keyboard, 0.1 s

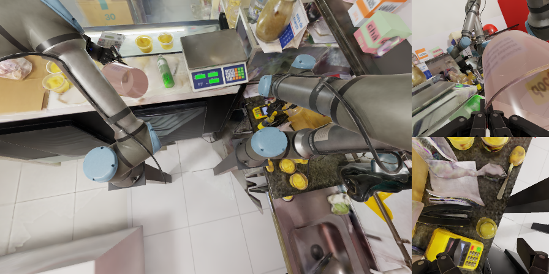R 441 740 392, 7 97 -24, -83 -8 -55, 81. L -357 630 569, 92 5 -38, -37 40 -84, 4. Camera 751, 7 95 31, 100 -8 0

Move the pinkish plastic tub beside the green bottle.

R> x1 L> r2 w1 j1 x3
